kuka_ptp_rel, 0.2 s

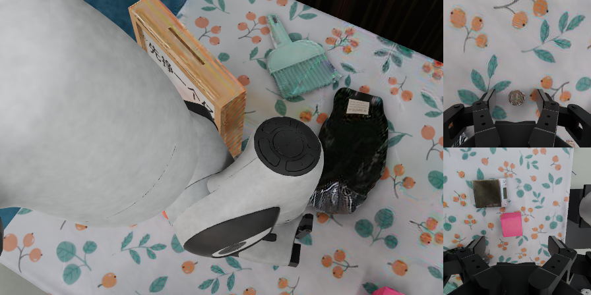R joints -1 -41 -1 -154 1 112 45, 321 -254 299, -2 3 -100, -100 3 3, 85. L joints -20 14 -9 -151 4 164 82, 362 35 22, -2 0 -100, -34 94 0, 54. Camera 171 -4 779, 35 21 -91, 50 -87 -1

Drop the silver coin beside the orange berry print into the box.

L: PTP_REL {A1 0.04, A2 0.05, A3 -0.02, A4 0.02, A5 0.05, A6 0.01, A7 -0.05}
L: GRIP(55.0)
